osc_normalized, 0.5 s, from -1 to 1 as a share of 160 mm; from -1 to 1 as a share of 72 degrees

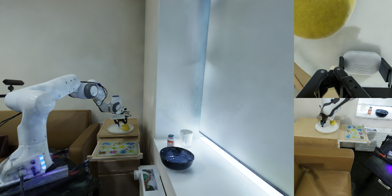R 803 245 20, 29 8 -95, -52 85 -8, 60. Camera -204 -851 506, 79 60 -13, 61 -79 0

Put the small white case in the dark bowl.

[-0.035, -0.066, 0.473, 0.001, 0.003, 0.001, 0.55]
